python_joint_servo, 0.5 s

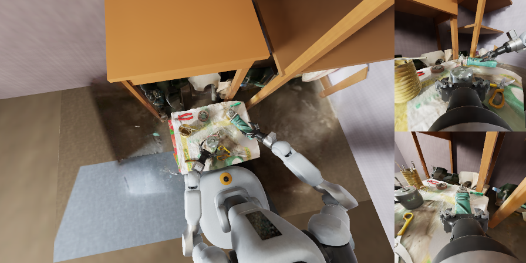R joints -65 38 6 100 44 -20 -5, 545 -241 54, 75 38 -54, 46 -89 1, 90. L joints 75 -72 -21 -104 -5 17 34, 483 40 64, 66 -67 -34, -71 -71 1, 102. Camera 398 174 1022, 20 -5 -98, -26 -97 0
right.servo_j([-1.127, 0.656, 0.106, 1.741, 0.771, -0.357, -0.085])
right.gripper.move(0.090)
left.servo_j([1.316, -1.251, -0.359, -1.817, -0.095, 0.292, 0.585])
left.gripper.move(0.102)

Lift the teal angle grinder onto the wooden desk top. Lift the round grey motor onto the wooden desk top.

right.servo_j([-1.118, 0.683, 0.087, 1.699, 0.750, -0.316, -0.097])
right.gripper.move(0.089)
left.servo_j([1.279, -1.243, -0.314, -1.782, -0.111, 0.289, 0.548])
